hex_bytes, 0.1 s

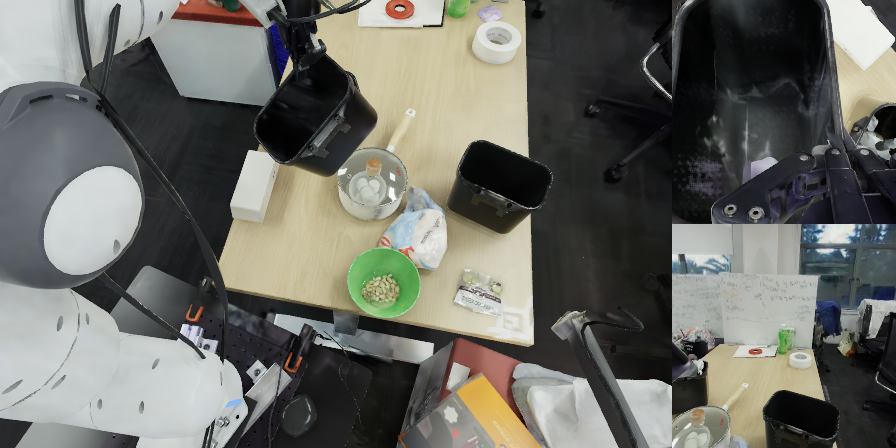R -69 512 551, -7 99 -13, -55 7 83, 4. Camera 885, -1 90 44, 100 1 0

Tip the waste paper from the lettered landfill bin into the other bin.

84B7E786A81484A7DEFFE
